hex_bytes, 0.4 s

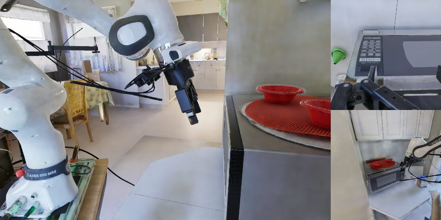R 85 189 539, 35 93 -7, 23 -2 97, 89. Camera 514, -1 29 96, 100 3 0

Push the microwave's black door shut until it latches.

80280080D7FE8097FE000
